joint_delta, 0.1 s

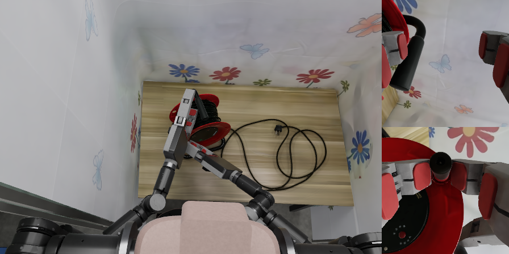R joints -107 107 -134 75 -8 -9 45, 444 66 214, 58 71 -39, -12 56 82, 21. L joints -71 -116 126 -68 140 31 147, 565 46 374, 96 -24 -15, 17 9 98, 106. Camera 33 43 1531, 35 0 -94, 4 -100 1

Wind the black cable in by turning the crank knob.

R508517508476498511496499 L501498501493497495504500
